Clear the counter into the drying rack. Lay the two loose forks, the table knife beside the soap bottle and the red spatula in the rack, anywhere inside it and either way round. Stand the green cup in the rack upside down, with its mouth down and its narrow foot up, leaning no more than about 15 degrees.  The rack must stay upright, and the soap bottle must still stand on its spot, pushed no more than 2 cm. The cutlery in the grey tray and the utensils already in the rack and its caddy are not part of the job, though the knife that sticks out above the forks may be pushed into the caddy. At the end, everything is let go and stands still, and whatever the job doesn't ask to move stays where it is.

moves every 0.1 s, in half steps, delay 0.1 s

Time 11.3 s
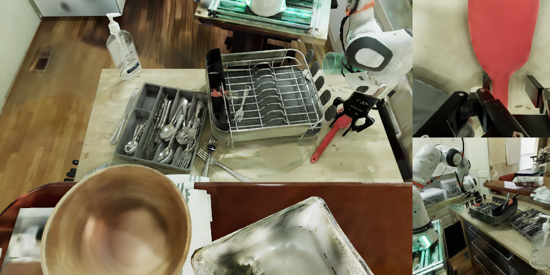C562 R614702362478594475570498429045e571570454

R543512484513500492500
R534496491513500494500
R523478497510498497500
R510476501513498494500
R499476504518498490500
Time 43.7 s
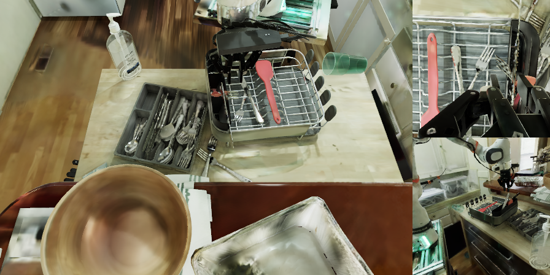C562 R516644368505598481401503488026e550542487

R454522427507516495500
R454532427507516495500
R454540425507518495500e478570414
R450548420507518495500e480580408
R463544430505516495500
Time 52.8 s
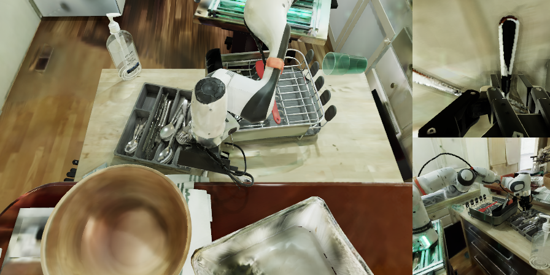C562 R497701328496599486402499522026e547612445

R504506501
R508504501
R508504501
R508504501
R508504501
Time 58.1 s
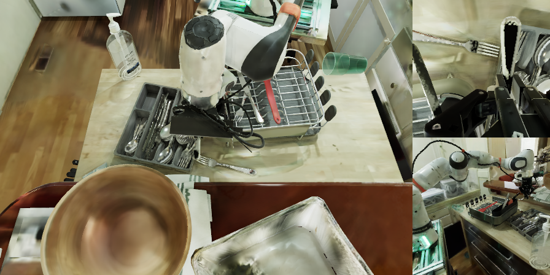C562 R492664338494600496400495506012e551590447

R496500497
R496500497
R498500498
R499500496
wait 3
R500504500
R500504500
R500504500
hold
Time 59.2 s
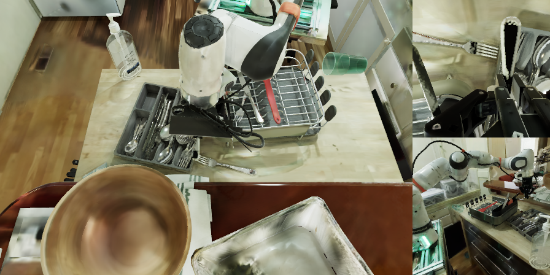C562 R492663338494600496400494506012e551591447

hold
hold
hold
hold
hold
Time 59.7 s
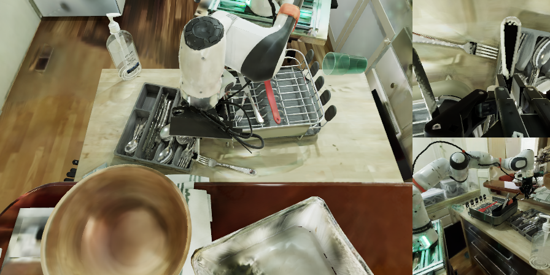C562 R492664338494600496400494505012e551591447

hold
hold
R529472498504498503490
R555442494506494503490
R591420497505492505490
R617408504505490507490
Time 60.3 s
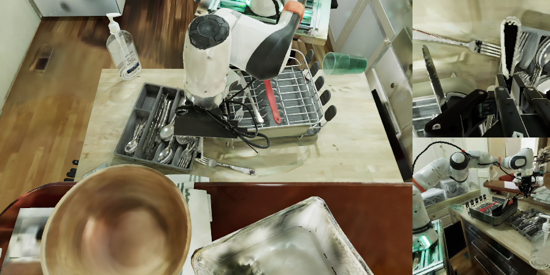C562 R495661337494600497400494504012e552590447

R615418526505492505490
R606436549504492503490
R594456568504494501490
R562476565
R557492572500496498490
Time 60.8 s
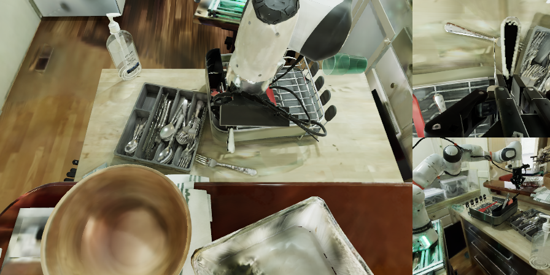C562 R517646338489599500401489497012e567579450

R556506578496492497490
R565510588496490497490
R556510578496490497490e584420566
R559518587496490497490e579422574
R554530590492490497490
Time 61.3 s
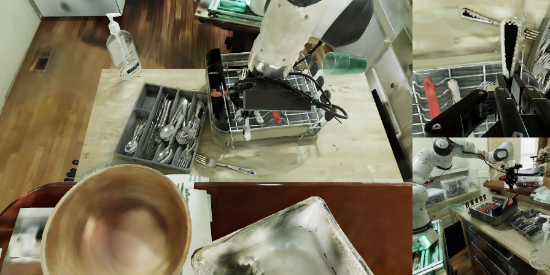C562 R525647346487599499401487495012e579569457

R555540597490488497490
R543534583493490495490
R538540588493490495490
R532544591493488495490
R529552599490486497490
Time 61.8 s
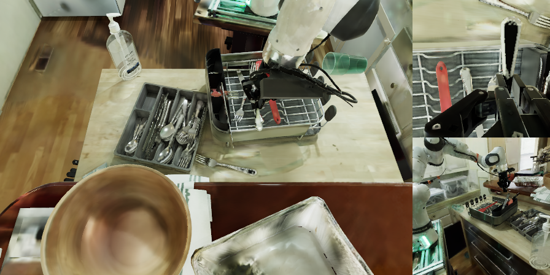C562 R534654357485599495402485490012e590560466

R522542586492488497490
R518546587492488497490
R512550588490488497490
R507558594490486497490
R507546580493490495490
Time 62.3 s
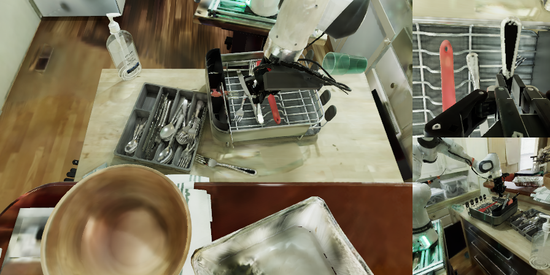C562 R536664368484598491403482485012e594555473

R505552579491490495490
R504556575489488494490
R502562575489488494490
R505554567491490495490
R505550553493492495490
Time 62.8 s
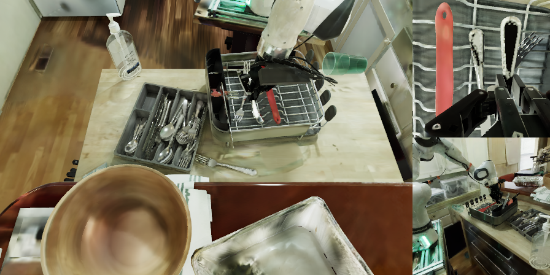C562 R534675379483598488404481481012e594553476

R505544539493492495490
R500540528493494493490
R497534524495496495490
R493528521495496495490
R491522519494496497490
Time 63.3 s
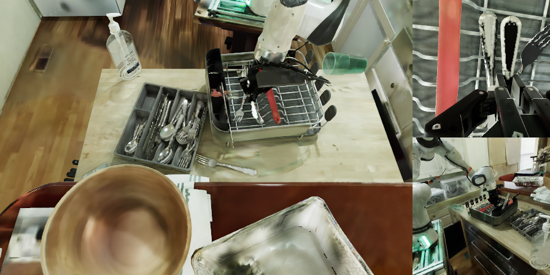C562 R535682382486598487404483479012e593553475

R491522519494496499490
R491520521
R491522521
R491522521
R489516519498498502514
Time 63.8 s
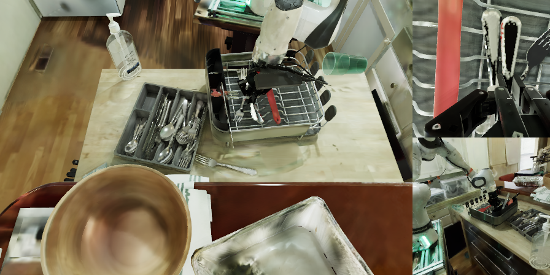C562 R536686383487598486404484479012e591554473

R487512518498498502513
R487508518498498502513
R490508517
R490506517
R490506517
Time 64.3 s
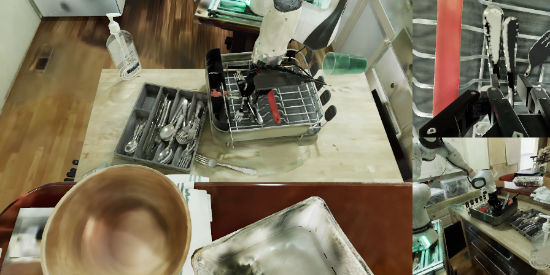C562 R535687383487598485404484478025e591554473

R492506517
R494506515
R498506516
R500506514
R500506514
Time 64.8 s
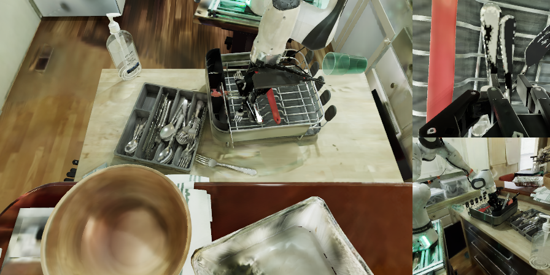C562 R534687383486598484404482478025e591554473

R502506514
R502506514
R502506512
R504506513
R505506511
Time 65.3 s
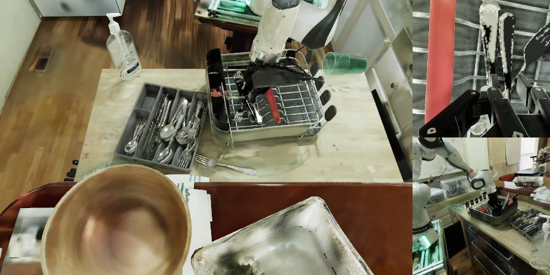C562 R533687384486598483404482478025e591554474

R505506509
R505506509
R505506509
R505506509
R505506509
R505506509
R505506509
R505506509
R505506509
R509476507502498500500
R511446506
R525422481505484505500
R541402451509472505500
R547404424511464508500
R543414405511462508500
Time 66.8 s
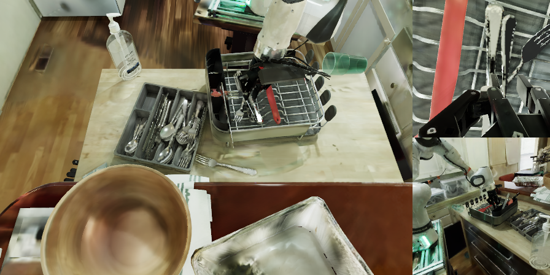C562 R537679382484598486408480465025e592552476

R526432415509470509500
R510442413511468510509
R497448405512464514509
R490458412512468514506
R485460403514466514500
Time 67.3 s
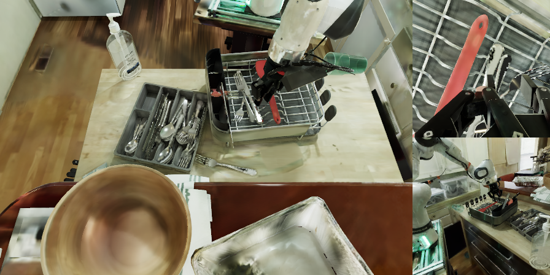C562 R542670370485598487418480447034e592552476

R482464397516464514500
R483468405514468512500
R478472398514466512500
R476476394516462512500
R479480404514468512500
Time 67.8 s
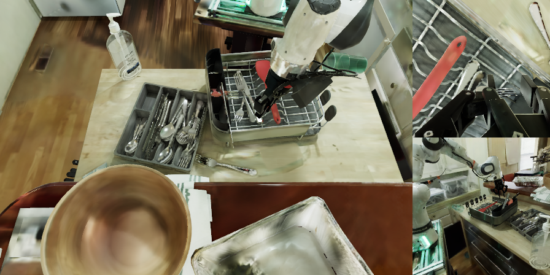C562 R540666357484598490432481429034e589559467

R478490400516464514500
R476502396516460514500
R482504411514466514500
R478522414516464514500
R475538416516462514500
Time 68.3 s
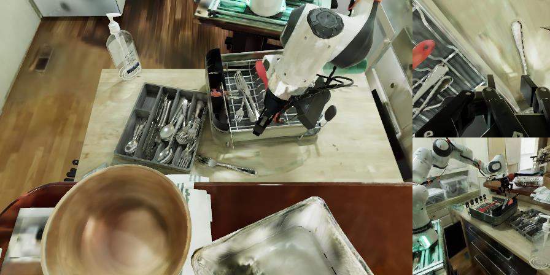C562 R535666341482598493452485414034e582571456

R482536429514466512500
R479552434514466512500
R478562442514466512500
R481566447514466512500
R480574453514468512500
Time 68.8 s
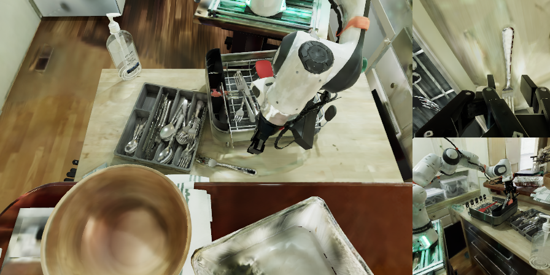C562 R531675333481598495469490405034e576583449

R481576459514470512500
R485572466512474512500
R490562470511478512500
R497550477507484511500
R504538482505488509500
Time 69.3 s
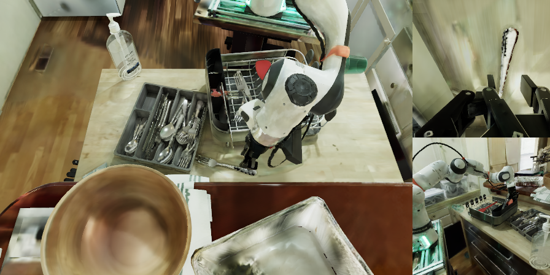C562 R526691329479598498485495401034e569598444

R508530487505492509500
R508522487503494506500
R508518489503494506500
R506518489503494506500
R507518491503496506500
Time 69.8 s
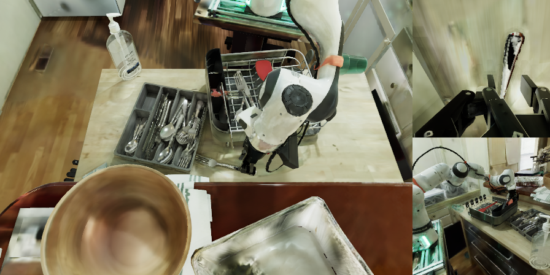C562 R525696328479598499487496401034e567603443

R507518491503496506500
R509516491503496506500
R510510489501496506500
R510504489501496506500
R512500489501496506500
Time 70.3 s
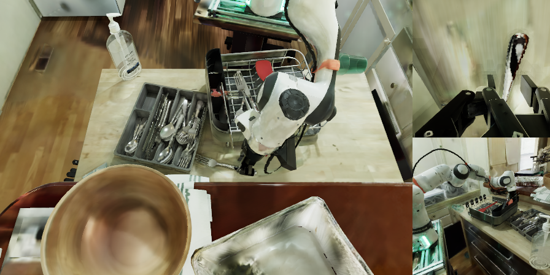C562 R525699329479598499487496401034e567605443

R512500489501496506500
R512500489501496506500
R509500491501496506500
R507500495
R504500499
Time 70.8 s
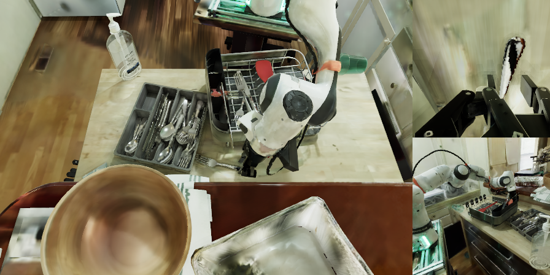C562 R526699327477597498490496401034e567607443

hold
R500496502
R497496504
R495496503
R495498503
